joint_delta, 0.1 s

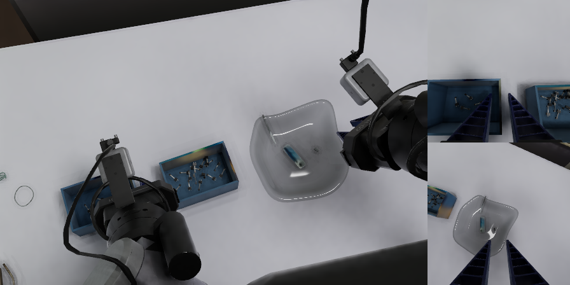R joints -9 -43 9 -134 -41 86 -79, 351 -211 140, 47 24 -85, 46 -89 0, 26. L joints -7 18 -41 -117 -22 79 35, 361 120 46, 67 8 -74, 12 -99 0, 28. Camera 142 36 872, 30 -7 -95, -21 -98 0

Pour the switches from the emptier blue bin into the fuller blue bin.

R500500500500500500500501 L499500499508499493498495
